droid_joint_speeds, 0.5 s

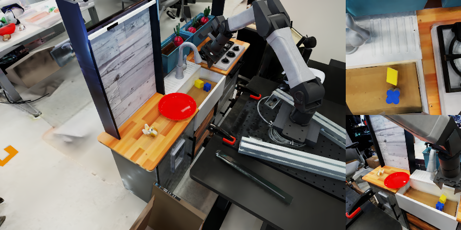R joints -34 152 113 -27 -13 -25, 461 -292 178, 46 -5 -89, -11 -99 0, 53. Camera 90 680 880, 37 -57 -74, -84 -54 0

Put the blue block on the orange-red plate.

[0.00, 0.00, 0.00, 0.00, 0.00, 0.00, 0.27]
